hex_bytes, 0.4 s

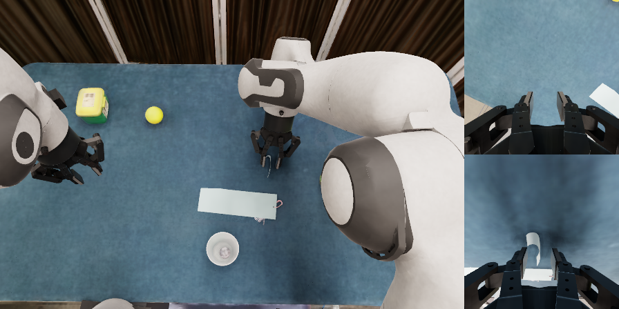R 112 832 314, -8 81 -58, 99 -1 -15, 31. L -293 615 206, 6 99 -10, 86 0 51, 31. Camera 859, 0 93 37, 100 0 0

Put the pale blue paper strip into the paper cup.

8048048048117F97F0FFF800800800800800800A13
